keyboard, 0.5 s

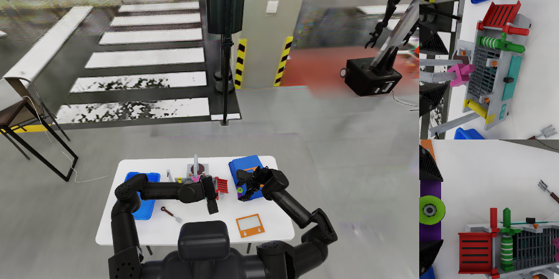R 148 1113 511, -47 88 1, -1 -2 100, 76. L -61 1008 525, -18 83 53, -96 -3 -28, 40. Camera 1304, -2 77 64, 100 2 0

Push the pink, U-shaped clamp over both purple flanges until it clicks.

R> x41 L> d8 f35 w15 i1 q24 l1
